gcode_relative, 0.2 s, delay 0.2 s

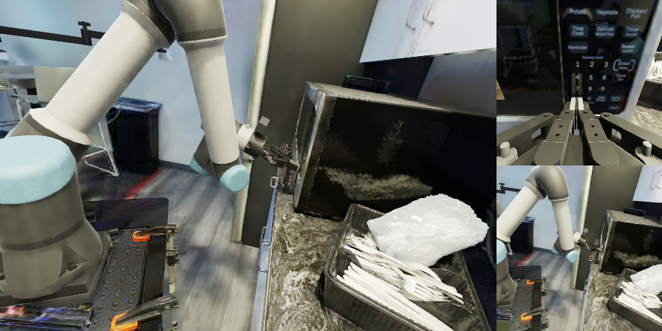R 564 155 117, 84 -43 -34, -45 -89 1, 1. Camera 221 -392 382, 31 86 -41, 95 -28 12

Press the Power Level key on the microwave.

G91 G1 X1.4 Y-0.7 Z0.4 A0.0 B0.0 C0.0 S0.0
